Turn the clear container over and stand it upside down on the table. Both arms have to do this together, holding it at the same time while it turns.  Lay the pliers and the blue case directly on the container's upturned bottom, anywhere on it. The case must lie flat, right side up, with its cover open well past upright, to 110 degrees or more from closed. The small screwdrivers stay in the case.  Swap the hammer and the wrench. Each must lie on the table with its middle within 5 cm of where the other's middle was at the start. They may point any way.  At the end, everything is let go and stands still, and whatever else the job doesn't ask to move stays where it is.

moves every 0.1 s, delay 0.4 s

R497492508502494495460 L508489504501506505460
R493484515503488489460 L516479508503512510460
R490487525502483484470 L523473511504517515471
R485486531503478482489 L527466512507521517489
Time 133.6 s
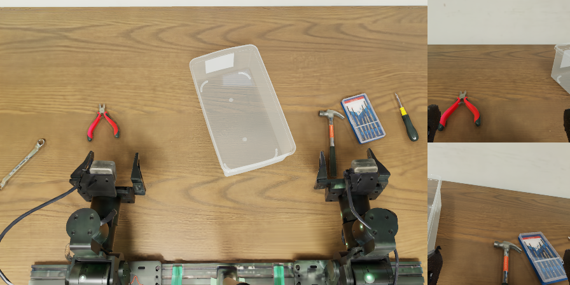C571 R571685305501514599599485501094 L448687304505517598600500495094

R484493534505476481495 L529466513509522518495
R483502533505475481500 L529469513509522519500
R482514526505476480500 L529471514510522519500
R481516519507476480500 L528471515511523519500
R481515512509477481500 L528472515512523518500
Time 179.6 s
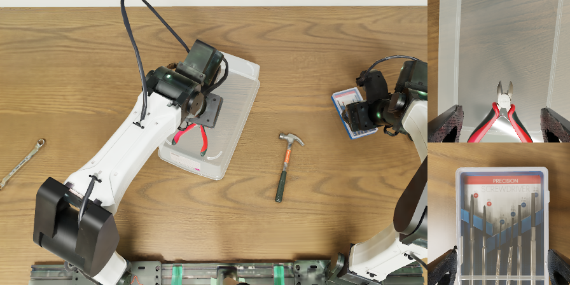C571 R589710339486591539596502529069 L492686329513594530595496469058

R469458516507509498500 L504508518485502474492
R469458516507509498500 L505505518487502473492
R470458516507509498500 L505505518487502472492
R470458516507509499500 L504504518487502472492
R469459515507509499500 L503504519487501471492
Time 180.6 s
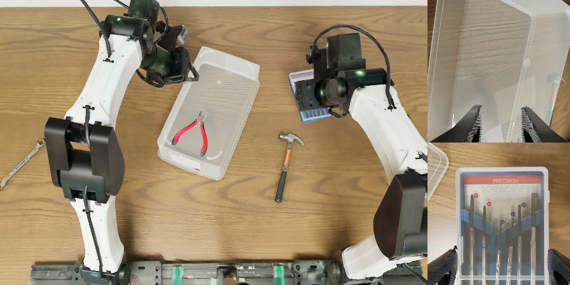C571 R557695344492592539598500519069 L488691350560580506580442487029

R467482515504509499500 L503505514492500477492
R466484515505509499500 L504507508495500483494
R465486515505509499500 L504510503498500488495
R465488514504509499500 L503510499499500491495
R465489514504509500500 L501509495497500493495
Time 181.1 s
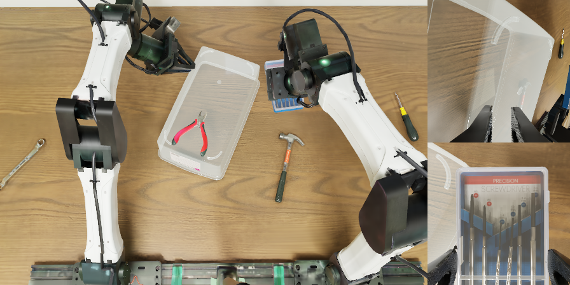C571 R540688347496591541599499513069 L488694359580560498560420498014

R464489515505509500500 L500505494496500494500
R464489515505509500500 L500502495496500495500
R463490515505509500500 L499502495496500495500
R463491515505509500500 L499502495497500495500
R466491515505509500500 L499502496497500495500
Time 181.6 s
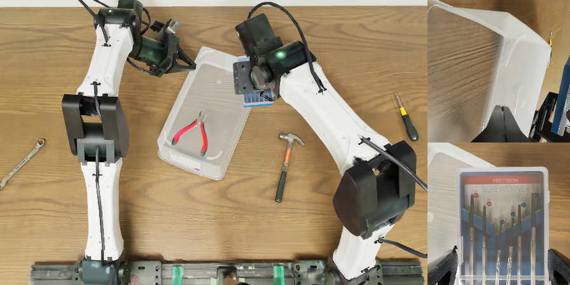C571 R523688349499591541600498507069 L489698362585553497553415499000

R476499513505508500500 L499503495497500496500
R486507512505506500500 L498503497498500497500
R496513510505505499500 L498503498
R500515510505504499500 L499502499
R504512504503503497500 L499503499
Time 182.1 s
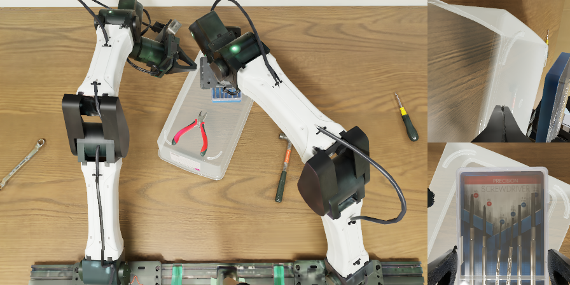C571 R506689352502591541600498501069 L490698361586551497551414500000

R505506502502502497500 L500503499
R504500504503502498500
R504501503502502498500
R504503503502502498500 L503501500
R504504503502501498500 L506501500
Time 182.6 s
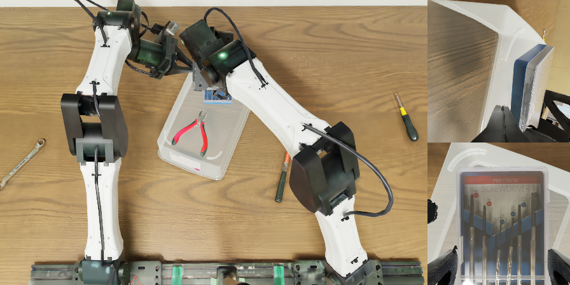C571 R502695354502590543600499497069 L489698361587549496549413500000

R504504503502501498500 L511501500
R504504501 L515501499
R505503500 L514501499
R505503500 L513501497499500504500
R505503500 L513501496499500506500
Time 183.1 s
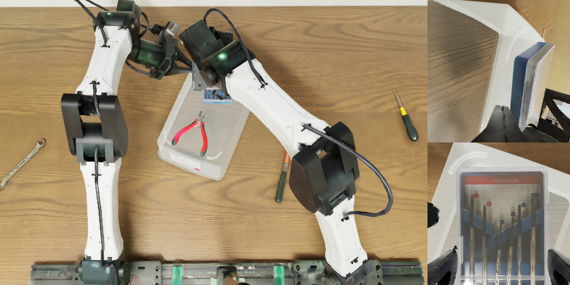C571 R502695354502590544600499497069 L490698361588548496548412501000

R505503500 L514502496500501507500
R505503500 L514502496500501507500
R505503500 L515502497500501507500
R504503500 L512502497501500507500
R504503500 L509502497501500507500
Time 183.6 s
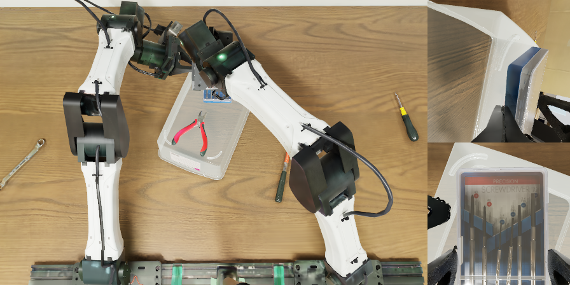C571 R502695355502589545600499497069 L492698362590544497544410502000

R504503500 L509502497501500507500
R503503500 L509501497501501508500
R503503500 L509502497501501508500
R503503500 L509502497501501508500
R503503499 L509501497501501507500
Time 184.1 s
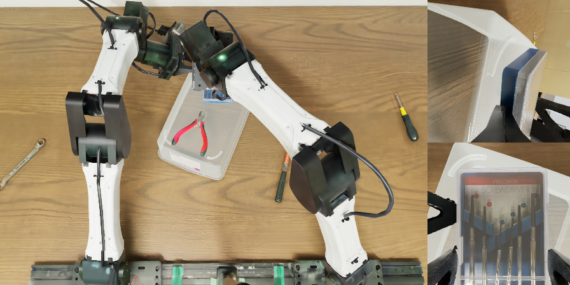C571 R502695355503589545600499497069 L494698362590543497543410503000

R503503499 L509501497501501507500
R503503500 L509501497501501507500
R504500500500500505500 L512501497501501507500
R504497499500500511500 L515501497501501508500
R503495498499500518500 L517501497502501508500
R502493498498499523500 L518501496502502507500
R501492497497499526500 L516501495501502507500
R499492496496498528500 L513502495501501507500
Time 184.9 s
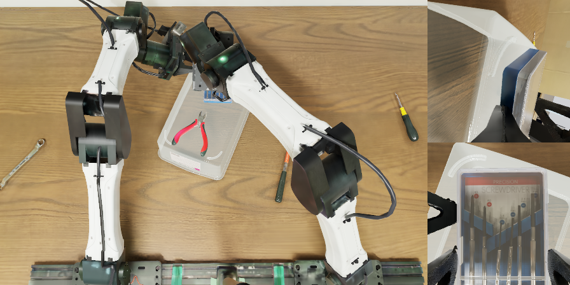C571 R503695355502588547600500496069 L495698362590543497543410504000

R499493495496498528500 L510501497501501507500
R500493495496497528500 L505501498501500507500
R500493494496497527500 L492500497501500507500
R499494493496497525500 L482499496501500507500
R499495493496497520500 L478497497503500506500
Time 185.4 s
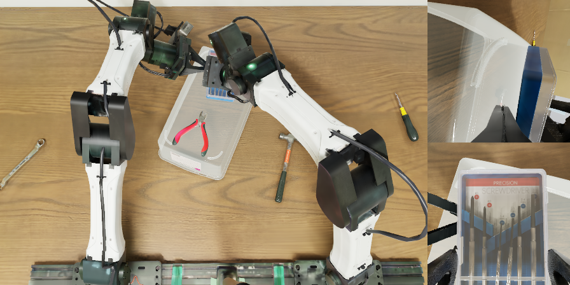C571 R505693356479584550596527496069 L498698361590544496544410502000

R498495493496497518500 L479492498506500506500
R498496493496497517500 L479489498506499506500
R498496493496497516500 L480486496505499506500
R498496493496498514500 L483484496505499506500
R498497492496498510500 L488484498506500505500
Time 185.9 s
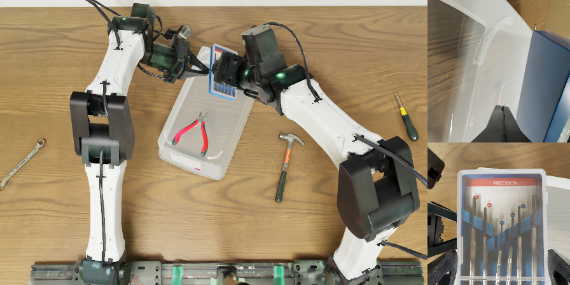C571 R506691356455574550584554496069 L497698358590543493544410505000

R498496492496498510500 L491482498506500504500
R499496493496497511500 L494480498506500502500
R499496493496497513500 L494477497506500502500
R499496493496497514500 L495475496506499502500
R499496493496498512500 L495474497506499501500
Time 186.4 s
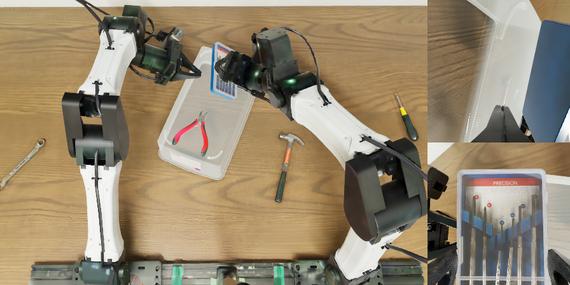C571 R507690356445566550575566496069 L493698356588547493548412505000

R499496493496498509500 L496474499506499501500
R498496493497498506500 L497476502507499500500
R498496493497498504500 L497478503506499500500
R498497493497498504500 L497479503506499500500
R498496493497498503500 L497478504506499500500
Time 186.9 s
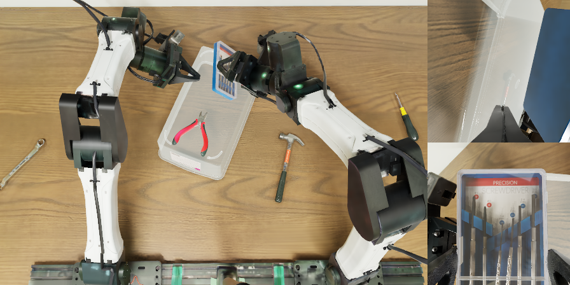C571 R508689356437559550567574497069 L492697354587549492549413506000

R498496494497498503500 L497478504506499500500
R500496497 L497480503506499500500
R500496499 L498486503504499500500
R501496501 L498494502
R502497502
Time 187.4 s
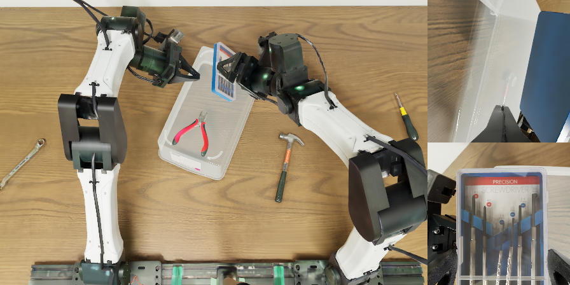C571 R507689355434558548564576496069 L492696354587549493549413505000

R502497502 L500503501
R502497503 L500503501
R501497503 L500503501
R501497503 L500503500
R501497503 L500503501
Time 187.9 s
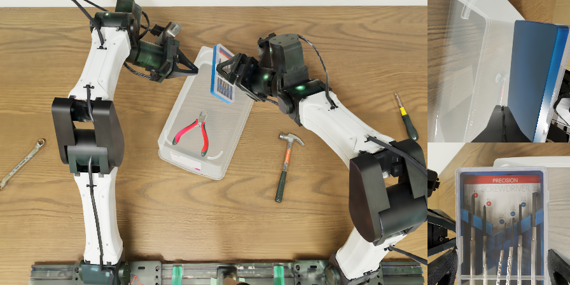C571 R507689354432558546563577495069 L491691354587549496549413501000

R501497502 L500503500
R501497503 L500503500
R501497503 L500502500
R501497503 L500502500
R501497503 L500502500
R501497503 L500502501
R501497502 L500502500
R501497502 L500502500
R501497502 L500502501
R500498502 L500502500
R500497502 L500502500
R500497502 L500502500
R499499501501500496500 L498510509
R498499499501500492500 L495517519
R495501499502500485500 L497523517
R491503499503499479500 L500525510
R488504500503498475500 L503514503
R487505502504497474500 L503504501
R488509506504496474500 L503501499
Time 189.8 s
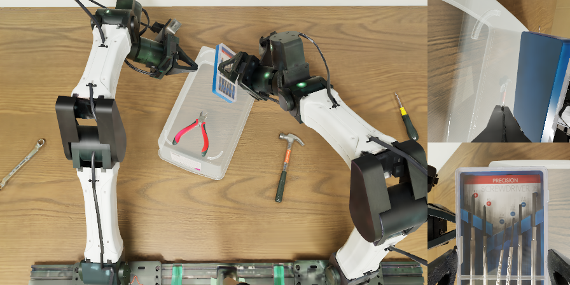C571 R509689354436562546566574492069 L490693359587549497549413502000

R490517505503497472500 L503502499
R491521504502497472500 L503502499
R490520504502497471500 L503502499
R491519505502497472500 L503502499
R491518505502497472500 L502501499
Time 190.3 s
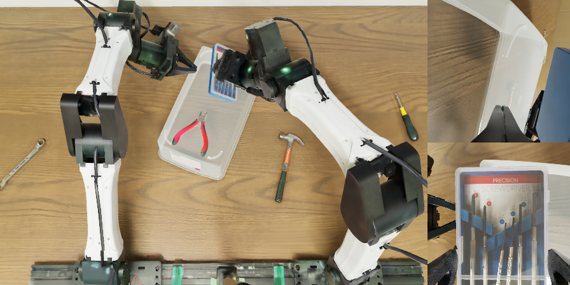C571 R507687353458578545586551492069 L490698360587549497550413502000

R493519504501497471500 L501501499
R493520504501498471500
R494517505502498480500
R495515505503498488500
R497513502501498493500
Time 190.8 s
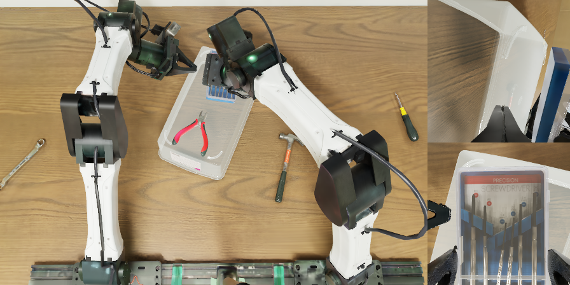C571 R505690353486589544598519493069 L490698360587549497550413502000

R496512501500498494500
R494514500500497496500
R494516499499497496500
R494516498498497497500
R495514496498498497500
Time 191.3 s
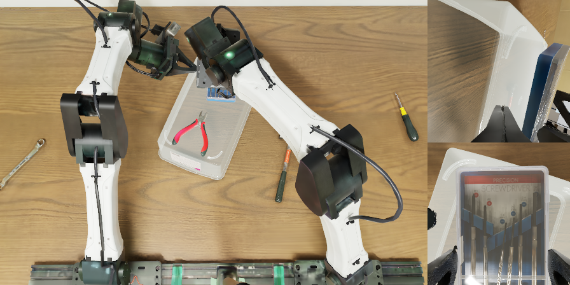C571 R505692354502589545600501493069 L490698360587549497550413502000

R496509497499498498514
R496507497499498499510
R497507497499499499505
R499508498
R500508498
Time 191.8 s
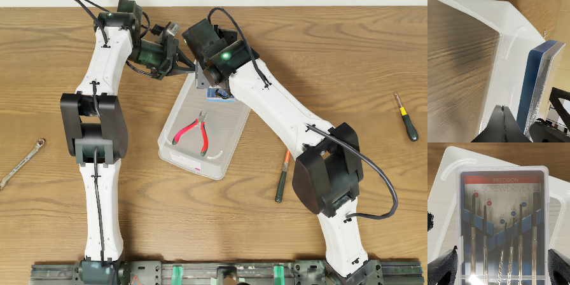C571 R504693355504589546600498494071 L490698360587549497550413502000

R501507498
R501503498
R501499499
R500499499
R500498499
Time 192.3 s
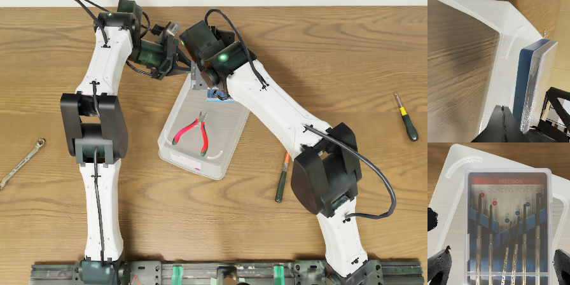C571 R503694355504589546600498496079 L490698360587549497550413502000

R500497499
R500497499
R500497499499500500495
R500496500500500501495
R499496502501500501492
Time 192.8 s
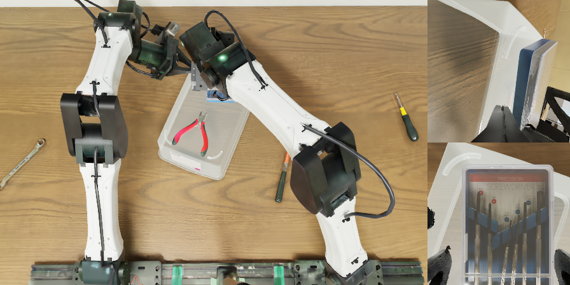C571 R503695354504589545600497496079 L490698360587549497549413502000

R498495502501500501492
R498495502501500501492
R499496502501500501492
R499497501501500501495
R500498500500500501495
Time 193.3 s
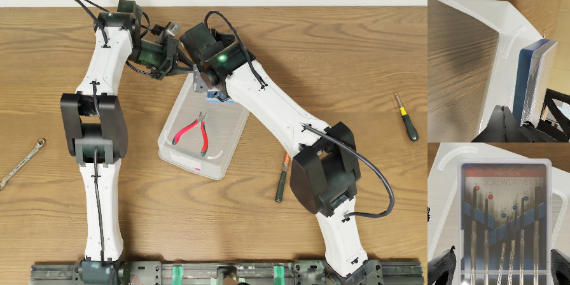C571 R504695354505590544600496496071 L490698360587549497549413502000

R500498500500500501506
R500499500
R500499500 L508501500
R500500500 L514501499
L514501498
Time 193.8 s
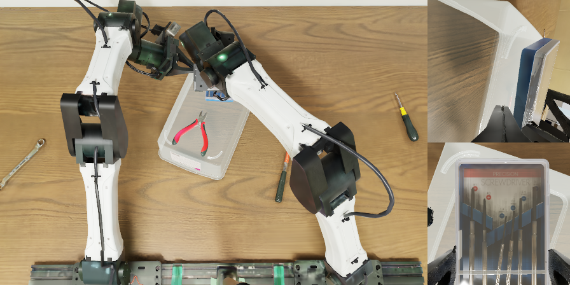C571 R504695354505589545600497496069 L490698360587549497549413502000

L516501495
L516501495498500503500
L516501494498500504500
L515500494498500505500
L511501494498500505500
L511501494499500506500
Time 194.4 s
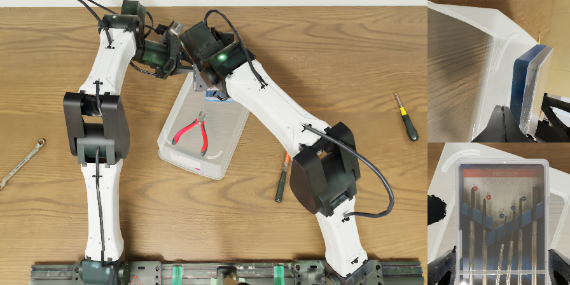C571 R503695354504589545600497496069 L493698362589546498546411501000

L514501494500501506500
L515501494500501506500
L514501494500501505500
R498499499 L512501493500501505500
R497499499 L511501493499501506500
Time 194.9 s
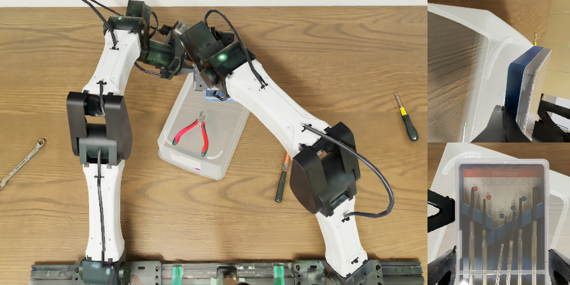C571 R504695354505589545600497496069 L496698362590544498544410502000

R497499499 L511501493499501506500
R497499499 L511501493500501505500
R497499499 L511501493500502505500
R497499499 L511501493500502506500
R497499499 L511501493500502506500
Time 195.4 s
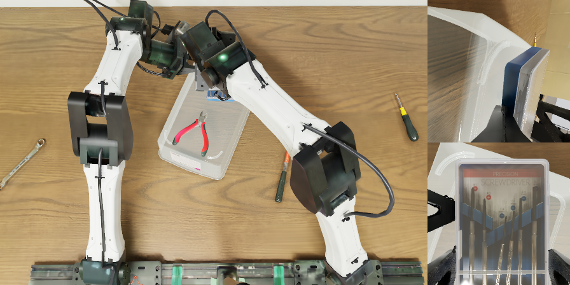C571 R504695354506589545600496495069 L497698362590544498544410502000

R497499499 L511500494500502505500
R497499499 L511501494500502505500
R497499499 L511501494500502505500
R498499499 L511501494500502505500
R498499499 L511500494500502506500
R498499499 L511500494500502505500
R498499499 L511500494501502505500
R498499499 L511501494500502505500
R498499499 L511501493500502505500
R498499499 L511501494500502505500
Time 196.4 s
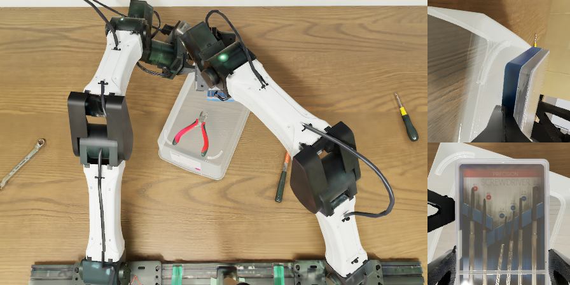C571 R504695354506589545600496495069 L497698362589545498545411502000

R498499499 L511501494500502505500
R498499499 L511501494500502505500
R498499499 L511501494500502505500
R498499499 L511501494500502505500
R498499499 L511501494500502505500
R498499499 L511500494500502505500
R498499499 L511501494500502505500
R498499499 L507500495500502505500
R498499499 L504500496500502505500
L501501497501502505500
L500501498501502503500
L499500500
hold
R502500501
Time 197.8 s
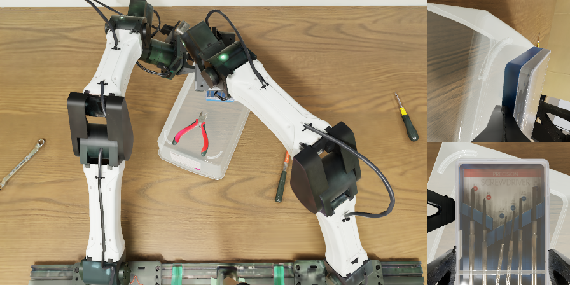C571 R504695354504590544600497495069 L496698362588547498547412503000

R503498502501501498514
R503497502501501498511
R505496504501501498506
R509494507502502497500
R509494507502502497500
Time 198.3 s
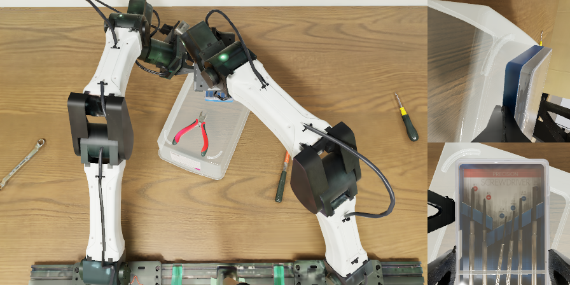C571 R503695354503590544600498496071 L495698361587548497548413502000

R509494507502502497500
R510494507502502497500
R510495507502502497500
R510496507502502497500
R510498506502503497500
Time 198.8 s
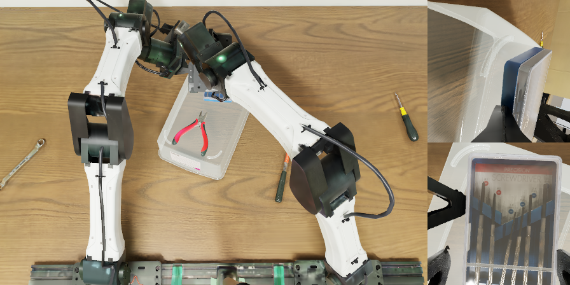C571 R502695353502590544600500498081 L495698362587549497549413502000

R509499505502503497500
R507501504501502497500
R505502502
R504503501
R504505500
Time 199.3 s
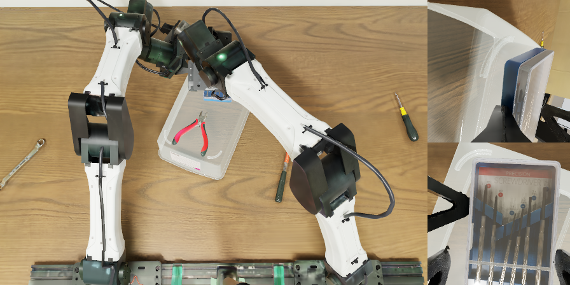C571 R502694353502590544600499498081 L496698362587549497549413501000

R503505500
R502505499
R502505500
R502505500
R501505500
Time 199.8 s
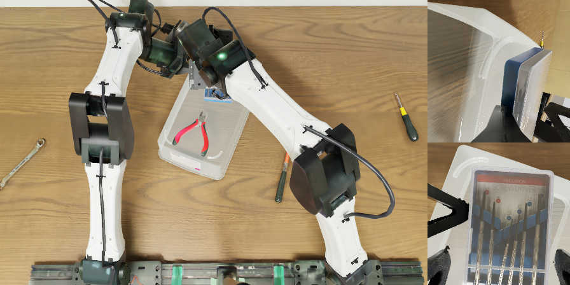C571 R502693354503589546600498497081 L496698362587549497549413501000

R501505500
R501505500
R501504500
R501504500
R501504500
R500504500
R500504500
R500504499
R500502499
R500501499
hold
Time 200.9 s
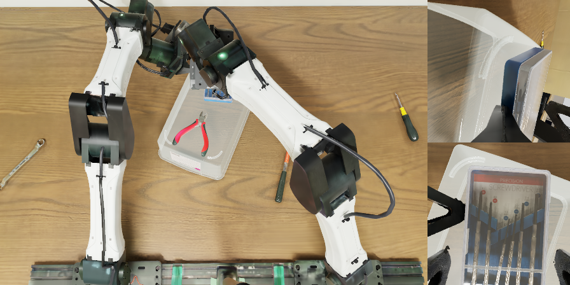C571 R503693354504589546600497497081 L496698362587549497549413501000

R500503499
R500505499
R500505499
R499503500
hold
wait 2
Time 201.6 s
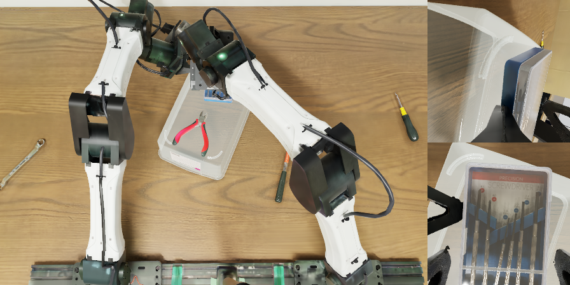C571 R503694354505589545600497497081 L496698362587549497549413501000

hold
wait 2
R500502499500500500495
R500501499500500500495
R500501499499500500492
R500499500500500500492
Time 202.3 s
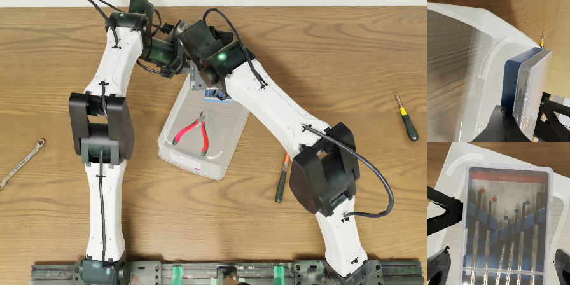C571 R503694354504589545600497497081 L496698362587549497549413501000

R499499500500500501492
R498498499500500501492
R498498499500500501495
R498499500500500501495
R498499499500500501506 L503501499
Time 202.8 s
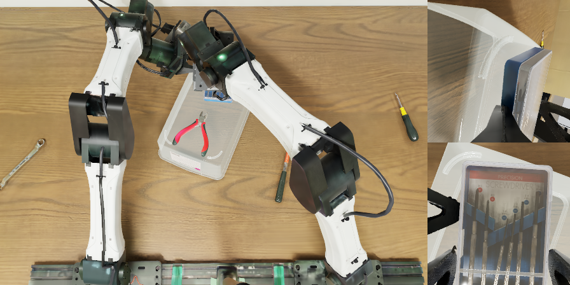C571 R503695354505589545600496496070 L496698362587549497549413501000

R498498499 L506501498
L507501497
R498499500 L510500496
R498499500 L512501495
R498499499 L513501494
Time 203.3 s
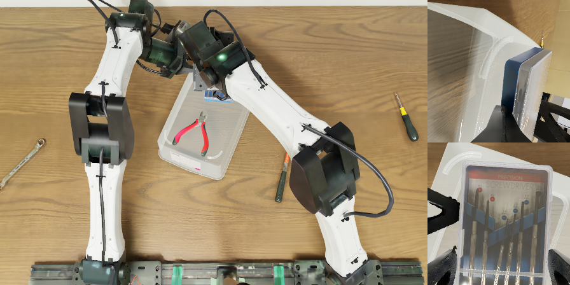C571 R503695354505589545600496496070 L496698362587548497548413502000

R498499499 L513501494
L512501494501502503500
L512501495501502503500
L512501494501502503500
L512501494501502503500
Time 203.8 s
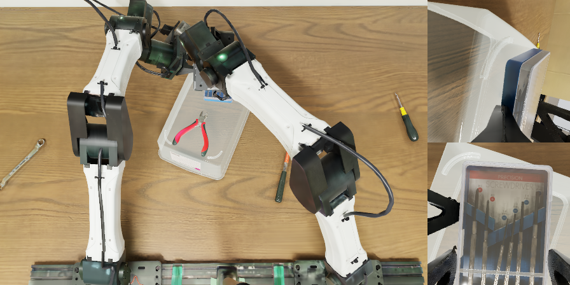C571 R503695354505589545600497496070 L496698362588547498547412503000

L512501494501503503500
L512501494501503503500
L512501495501503503500
L508500496501503503500
L504500497501503503500
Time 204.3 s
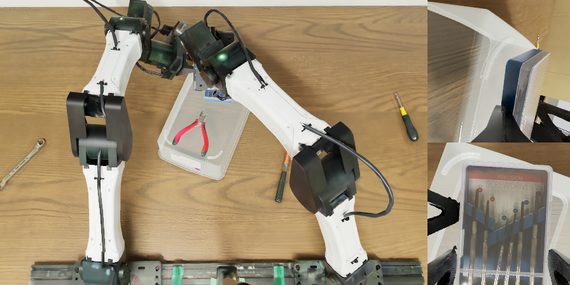C571 R504695354505589545600497496070 L496698362589547499547412504000

L502500498502503502500
L500501501503503502500
L497501503503502501500
L494500504504502501500
L494500505504501501500
L497500505504501500500
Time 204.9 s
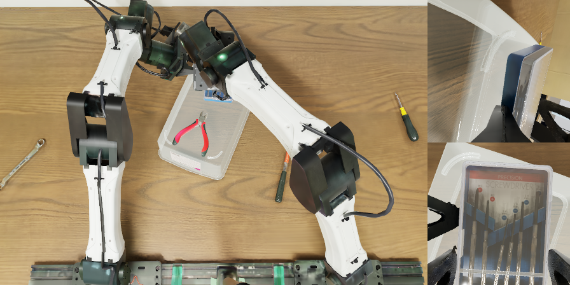C571 R504695354505589545600497496070 L496698360587548497549413505000

L498500505503501500500
L497500505503501500500
L497500505503501500500
R501499500500500500514 L498500505503500500500
R501498501500500500508 L498500505
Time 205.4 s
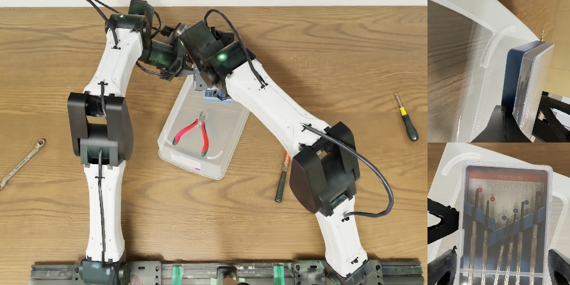C571 R504695354505589545600497496070 L496698360587549495549413503000

R501498501 L498500503
R502497502 L498501503
R502497502 L498501502
R502497502 L499500502
R503497502
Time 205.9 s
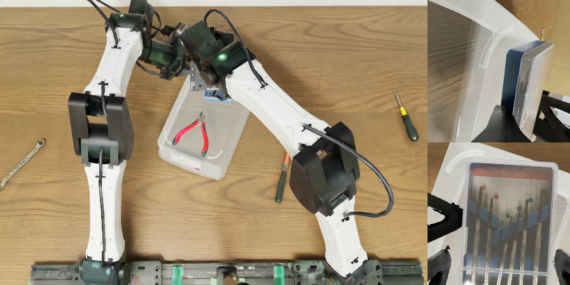C571 R503695354503590544600498496079 L496698360587549495549413502000

R503497502
R503497502
R502497502
R502497502
R502497502
R501498502
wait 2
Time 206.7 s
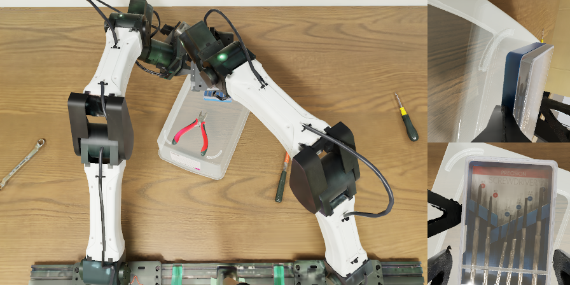C571 R503695354503590544600498496078 L495698361587549496549413502000

hold
hold
hold
hold
hold
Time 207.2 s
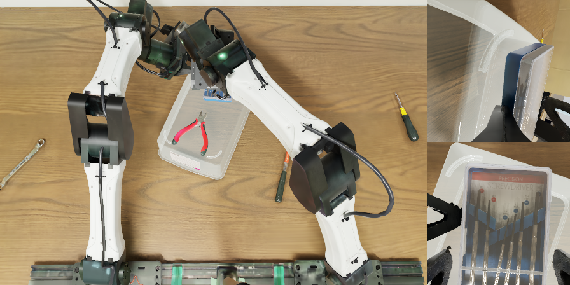C571 R503694355504589545600498496078 L495698361587549496549413502000

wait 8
R500502500
hold
R500502500500500500495
R500502500500500500495
R500502500500500500492
R500502500500500500492
R500502499500500500492
R500502499500500500492
R500502500500500500495
R501502499499500500495
R501502499499500499506
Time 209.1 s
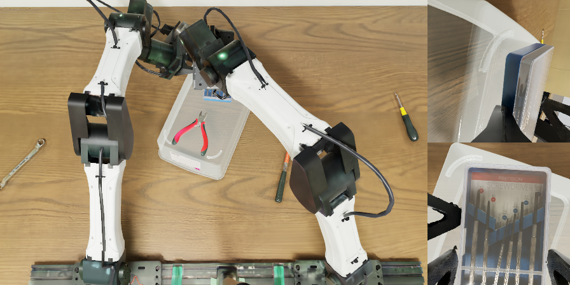C571 R503694355504589545600497496069 L495698361587549496549413502000

R501502499
R500502499
R501502499
R501502499
R501502499
